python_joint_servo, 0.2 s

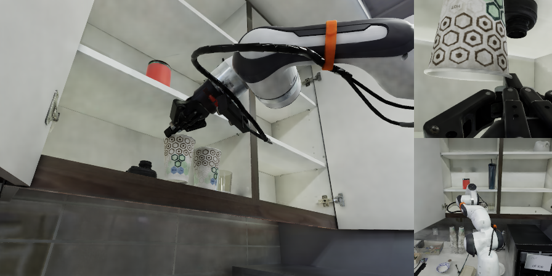R joints 18 3 2 -75 -1 139 -3, 695 241 790, 82 27 -51, -35 94 -5, 2. Camera 207 505 542, 72 -57 40, -63 -77 4
arm.servo_j([0.312, 0.050, 0.030, -1.315, -0.022, 2.418, -0.051])
arm.gripper.move(0.002)

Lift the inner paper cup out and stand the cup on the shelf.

arm.servo_j([0.312, 0.058, 0.030, -1.317, -0.021, 2.428, -0.051])
arm.gripper.move(0.000)
